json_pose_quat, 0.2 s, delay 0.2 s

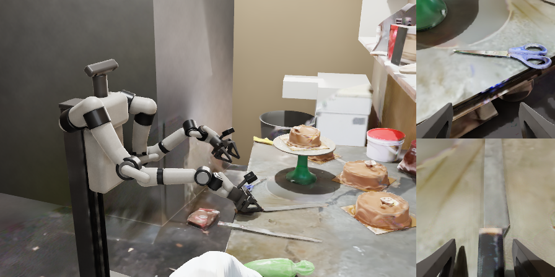R 713 31 22, 68 49 -55, 59 -81 0, 49. L 510 304 82, 84 -22 -50, -25 -97 0, 58. Base. Camera 1190 -1469 871, -39 85 -34, 91 42 0
{"right": {"position": [0.713, 0.031, 0.022], "rotation": [0.145, -0.837, -0.273, -0.452], "gripper": 0.049}, "left": {"position": [0.510, 0.304, 0.082], "rotation": [0.063, 0.860, -0.109, 0.495], "gripper": 0.058}, "base": [0.000, 0.000, 0.000]}

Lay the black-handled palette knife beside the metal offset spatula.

{"right": {"position": [0.715, 0.032, 0.014], "gripper": 0.050}, "left": {"gripper": 0.060}, "base": [0.000, 0.000, -0.001]}
